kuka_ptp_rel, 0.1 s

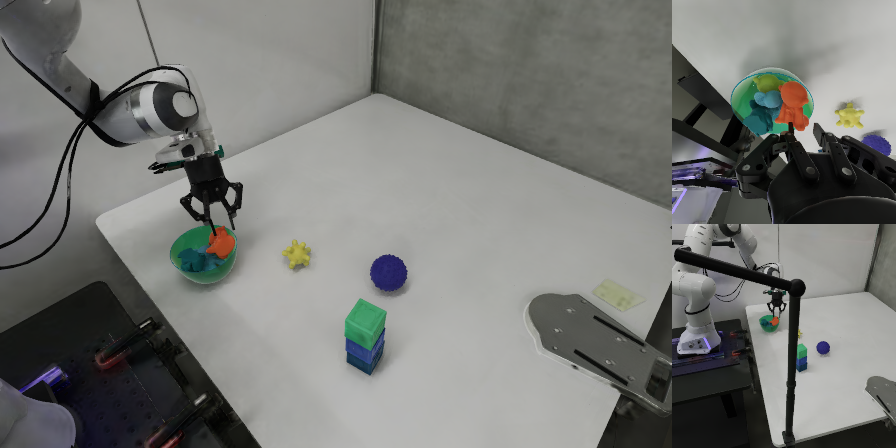R joints 54 39 -21 -115 -3 130 148, 449 218 123, -15 -43 -89, 94 -35 1, 38. Camera 193 -396 705, 52 51 -68, 70 -71 0

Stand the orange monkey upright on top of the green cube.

PTP_REL {A1 0.02, A2 0.03, A3 -0.04, A4 -0.06, A5 0.04, A6 0.08, A7 -0.01}
GRIP(38.3)
